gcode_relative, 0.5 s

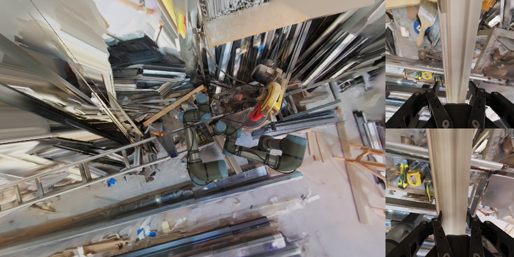R 344 16 193, -14 -3 -99, 18 -98 0, 58. L 539 75 229, -26 -5 -96, 20 -98 0, 78. Camera 402 226 1525, 4 -1 -100, -31 -95 0

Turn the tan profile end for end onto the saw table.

T1 G91 G1 X0.0 Y0.0 Z0.0 A0.0 B0.0 C0.0 S17.9
T2 G91 G1 X-93.4 Y86.3 Z10.7 A1.2 B-5.6 C2.3 S78.3
